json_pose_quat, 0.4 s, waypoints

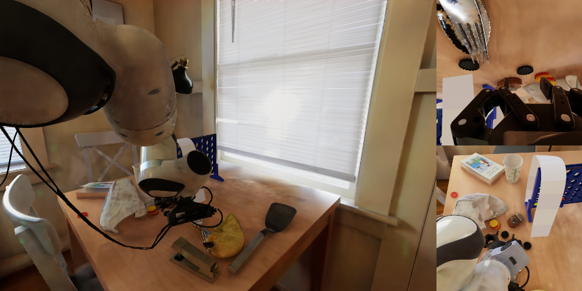R 558 121 36, 16 70 -70, -96 28 5, 57. Camera 174 -503 434, 70 68 -23, 70 -71 0
{"arm": {"position": [0.558, 0.121, 0.036], "rotation": [0.297, -0.546, 0.741, 0.253], "gripper": 0.057}}

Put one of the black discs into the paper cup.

{"arm": {"position": [0.556, 0.132, 0.017], "rotation": [0.304, -0.559, 0.734, 0.235], "gripper": 0.056}}
